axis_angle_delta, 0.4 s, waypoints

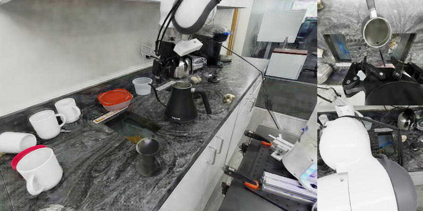R 545 78 163, 17 -2 -98, 0 100 -2, 87. Camera 143 576 401, 58 -65 -50, -76 -65 -4

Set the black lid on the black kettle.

position: -0.6 -15.9 -1.9; rotation: 0.55 0.75 0.37 2.4; gripper: 8.7
